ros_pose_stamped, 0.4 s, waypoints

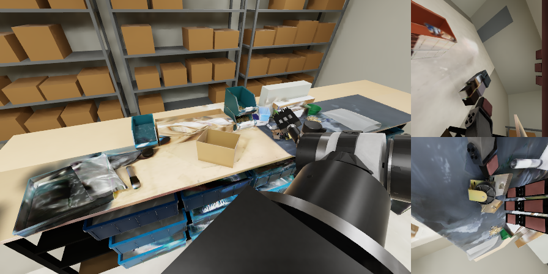R 357 -999 28, 64 -12 -75, -3 -99 14, 71, tips -27 91 161, -14 164 189, -19 187 165, -17 206 136. L 404 480 60, 94 -1 -34, -12 -94 -32, 122, tips -34 -91 164, 70 -223 214, 65 -250 189, 62 -267 155. Base. Head -44 38. Camera 89 -40 655, 56 -55 -61, -70 -72 1
right_pose: {position: {x: 0.3571, y: -0.9987, z: 0.0276}, orientation: {x: 0.937, y: 0.010, z: 0.343, w: 0.070}}
right_gripper: {position: 0.0709}
right_thumb: {thumb_x: -0.0270, thumb_y: 0.0908, thumb_z: 0.1614}
right_index: {index_x: -0.0137, index_y: 0.1638, index_z: 0.1885}
right_middle: {middle_x: -0.0194, middle_y: 0.1872, middle_z: 0.1645}
right_ring: {ring_x: -0.0170, ring_y: 0.2063, ring_z: 0.1362}
left_pose: {position: {x: 0.4045, y: 0.4804, z: 0.0603}, orientation: {x: -0.806, y: 0.144, z: -0.565, w: 0.096}}
left_gripper: {position: 0.1220}
left_thumb: {thumb_x: -0.0341, thumb_y: -0.0910, thumb_z: 0.1640}
left_index: {index_x: 0.0703, index_y: -0.2231, index_z: 0.2141}
left_middle: {middle_x: 0.0650, middle_y: -0.2500, middle_z: 0.1886}
left_ring: {ring_x: 0.0618, ring_y: -0.2671, ring_z: 0.1551}
base: {forward: 0.0000, left: 0.0000, turn_left: 0.000}
head: {pan: -0.765, tilt: 0.663}

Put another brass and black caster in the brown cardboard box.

right_pose: {position: {x: 0.3575, y: -0.9988, z: 0.0208}, orientation: {x: 0.937, y: 0.011, z: 0.343, w: 0.070}}
right_gripper: {position: 0.0595}
right_thumb: {thumb_x: -0.0282, thumb_y: 0.0905, thumb_z: 0.1610}
right_index: {index_x: -0.0183, index_y: 0.1546, index_z: 0.1802}
right_middle: {middle_x: -0.0267, middle_y: 0.1749, middle_z: 0.1544}
right_ring: {ring_x: -0.0256, ring_y: 0.1939, ring_z: 0.1269}
left_pose: {position: {x: 0.4046, y: 0.4802, z: 0.0605}, orientation: {x: -0.806, y: 0.144, z: -0.565, w: 0.096}}
left_thumb: {thumb_x: -0.0343, thumb_y: -0.0909, thumb_z: 0.1641}
left_index: {index_x: 0.0702, index_y: -0.2231, index_z: 0.2141}
left_middle: {middle_x: 0.0647, middle_y: -0.2499, middle_z: 0.1886}
left_ring: {ring_x: 0.0617, ring_y: -0.2671, ring_z: 0.1551}
base: {forward: 0.0000, left: 0.0000, turn_left: 0.001}
head: {pan: -0.763, tilt: 0.663}
